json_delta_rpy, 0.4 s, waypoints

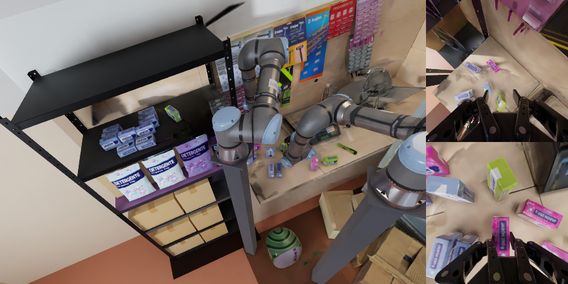R 503 99 73, 15 8 -99, 48 -87 0, 37. L 608 310 305, 1 17 -98, 100 -1 1, 63. Camera -548 -9 1428, 56 41 -72, 42 -89 -19

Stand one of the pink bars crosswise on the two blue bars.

{"right": {"position": {"x": -37.6, "y": 43.9, "z": 68.1}, "rotation": {"roll": 0.2, "pitch": 0.0, "yaw": 35.1}, "grip": 0.00}, "left": {"position": {"x": 0.0, "y": -0.1, "z": 0.2}, "rotation": {"roll": 0.0, "pitch": -0.1, "yaw": 0.0}}}
